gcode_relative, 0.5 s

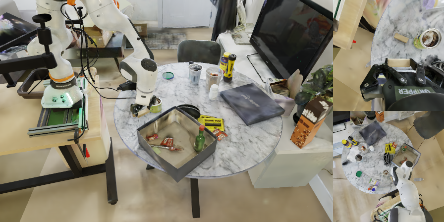R 377 -236 121, -13 23 -96, 91 41 -3, 75. Camera 307 -1080 907, 17 71 -68, 97 -24 -1

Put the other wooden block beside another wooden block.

G91 G1 X-7.3 Y31.1 Z-44.9 A0.1 B-0.1 C-13.4 S35.1
